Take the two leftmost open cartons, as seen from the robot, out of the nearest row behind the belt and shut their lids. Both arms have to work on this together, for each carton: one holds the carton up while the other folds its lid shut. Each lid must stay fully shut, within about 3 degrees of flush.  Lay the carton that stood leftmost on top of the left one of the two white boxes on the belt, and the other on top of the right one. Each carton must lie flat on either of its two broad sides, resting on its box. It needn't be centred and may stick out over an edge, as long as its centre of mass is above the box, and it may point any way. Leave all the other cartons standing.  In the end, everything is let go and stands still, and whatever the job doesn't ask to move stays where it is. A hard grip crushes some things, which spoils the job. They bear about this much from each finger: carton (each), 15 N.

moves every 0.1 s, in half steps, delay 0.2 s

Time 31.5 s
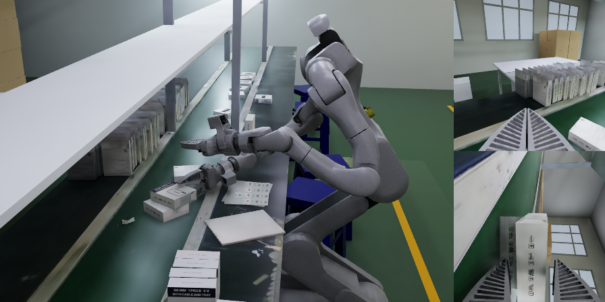C520 R457696690427512433492401490067e594651768 L461645675422524557559500581000e602642589 E500533

R526428517472506461500
R510434521468510465500
R497454530467516469500
R471482553463526474500
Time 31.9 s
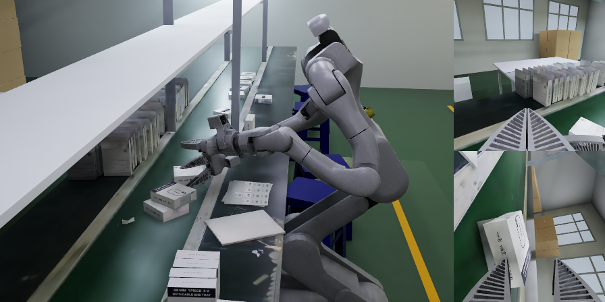C520 R461683696426515434474404507067e602647773 L461645675422524557559500581000e602642589 E500533

R457498567462532480500
R447510576464534480496
R446510578464534480500
R446510578464534480500
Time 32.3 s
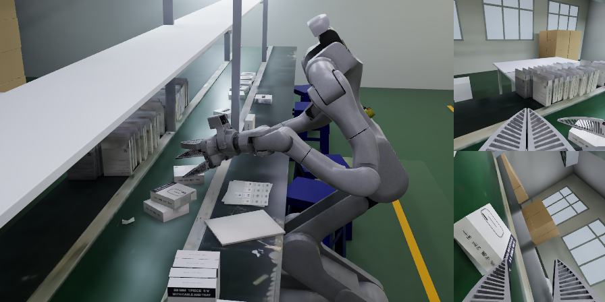C520 R455678707418512444462415537066e606648769 L461645675422524557559500581000e602642589 E500533

R446512578462536480500
R446510578462536482500
R443508576464536482500
R443508576464534480495
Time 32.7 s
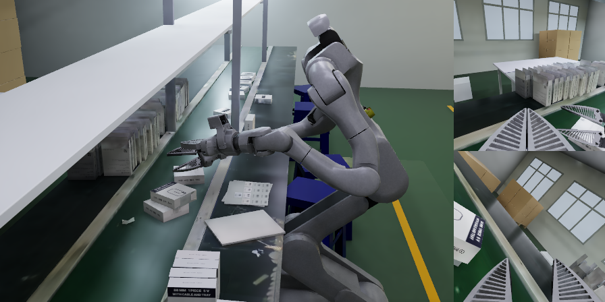C520 R444680722408512463464435567063e605651760 L461645675422524557559500581000e602642589 E500533

R443504576462534480495
R443504576462536482495
R443504574462536482495
R443504574462534482500
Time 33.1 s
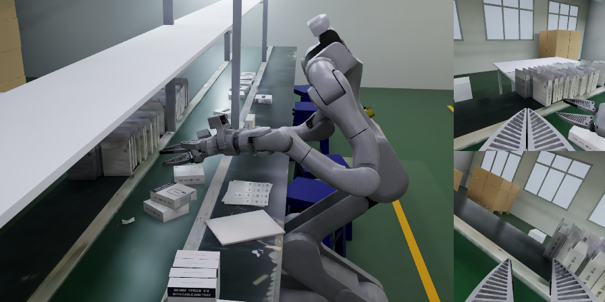C520 R433681738403518482476460589057e600655750 L461645675422524557559500581000e602642589 E500533

R443502574462534482500
R452500563466530485500
R459498550473524489500
R471500533481516492500
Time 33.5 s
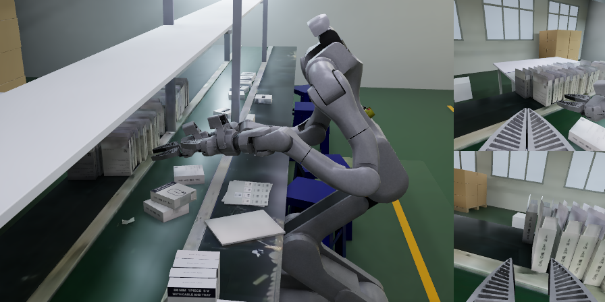C520 R422683752404529499496487599053e589657740 L461645675422524557559500581000e602642589 E500533

R482500522487510493500
R491502513494506497500
R497502506
hold
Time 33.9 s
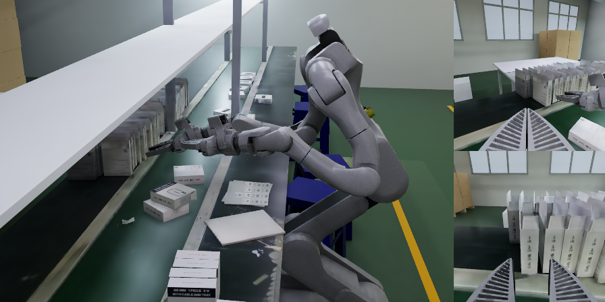C520 R417682758406534505505499600053e580657735 L461645675422524557559500581000e602642589 E500533

hold
hold
R490510501500500502500
R482518500500498504500
R459534494501496510500
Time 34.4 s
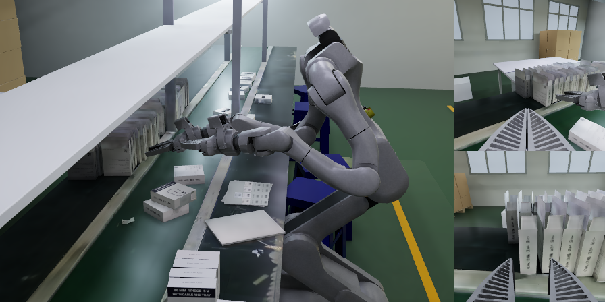C520 R416683759406534506506500600053e579657735 L461645675422524557559500581000e602642589 E500533

R443550492501494514500
R437546494501494512500
R438532498501494510500
R443514498503496506500
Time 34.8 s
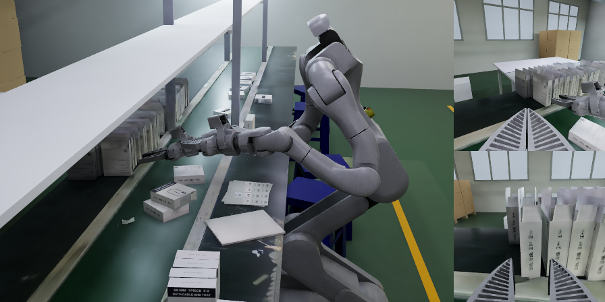C520 R408691758404528504504500600053e573656735 L461645675422524557559500581000e602642589 E500533

R450504499
R455496496
R459494492
R471494493
